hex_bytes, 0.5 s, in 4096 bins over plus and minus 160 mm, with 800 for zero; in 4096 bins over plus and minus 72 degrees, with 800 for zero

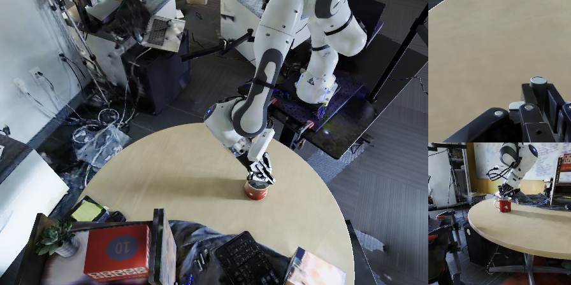R 219 927 497, 65 67 -37, -49 0 -87, 13. Camera 1048, 1 81 58, 100 -2 0

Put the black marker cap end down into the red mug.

8697FB74E8008008007C5
